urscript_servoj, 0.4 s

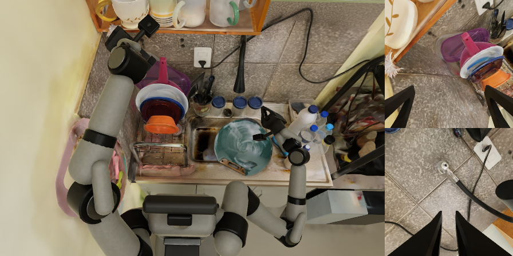R joints 25 53 60 -134 -57 -42 -14, 454 -329 361, 93 32 -15, -15 75 65, 17. L joints -153 28 -106 -58 84 60 -46, 430 157 682, 70 2 -72, -46 -75 -47, 89. Camera -105 -28 1190, 48 1 -88, 3 -100 1
servoj([0.4415, 0.9333, 1.0435, -2.3439, -0.9864, -0.7277, -0.2420]) # right
rq_move(206) # right
servoj([-2.6630, 0.4839, -1.8558, -1.0127, 1.4683, 1.0514, -0.8107]) # left
rq_move(2) # left

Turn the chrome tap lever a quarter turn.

servoj([0.3079, 0.9883, 0.7666, -2.2745, -1.0846, -0.5522, -0.2209]) # right
rq_move(221) # right
servoj([-2.6991, 0.4816, -1.8343, -0.9398, 1.4370, 1.0444, -0.7955]) # left
